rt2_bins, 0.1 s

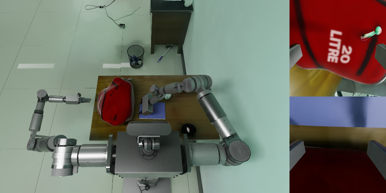R 434 59 43, 3 56 -83, -100 3 -1, 69. L 458 437 156, 12 -93 -36, -27 -38 88, 80. Camera -155 16 1344, 48 0 -88, -1 -100 0

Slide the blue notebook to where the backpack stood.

0 128 129 124 129 128 128 31 128 128 128 128 128 128 0
